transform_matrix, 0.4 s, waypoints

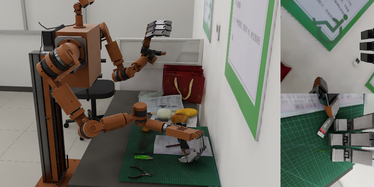R 610 -321 5, -15 -3 -99, -29 96 1, 14, tips -137 -60 122, -121 -82 116, -90 -102 116, -69 -127 103. L 460 401 409, 93 2 -38, 38 -2 92, 121, tips -131 38 143, -217 178 106, -191 209 105, -162 233 93. Camera 517 -1776 866, -10 93 -34, 99 10 0
right matrix: -0.944 -0.294 -0.147 0.610 -0.293 0.956 -0.031 -0.321 0.149 0.013 -0.989 0.005; gripper: 0.014; thumb: -0.137 -0.060 0.122; index: -0.121 -0.082 0.116; middle: -0.090 -0.102 0.116; ring: -0.069 -0.127 0.103
left matrix: -0.008 0.379 0.925 0.460 1.000 -0.024 0.019 0.401 0.030 0.925 -0.379 0.409; gripper: 0.121; thumb: -0.131 0.038 0.143; index: -0.217 0.178 0.106; middle: -0.191 0.209 0.105; ring: -0.162 0.233 0.093

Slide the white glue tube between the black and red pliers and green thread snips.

right matrix: -0.983 -0.098 -0.155 0.593 -0.099 0.995 -0.001 -0.337 0.154 0.014 -0.988 0.004; gripper: 0.013; index: -0.120 -0.081 0.115; middle: -0.089 -0.101 0.116
left matrix: -0.010 0.380 0.925 0.461 0.999 -0.027 0.021 0.403 0.033 0.925 -0.379 0.410; thumb: -0.132 0.038 0.143; index: -0.216 0.178 0.107; middle: -0.191 0.208 0.106
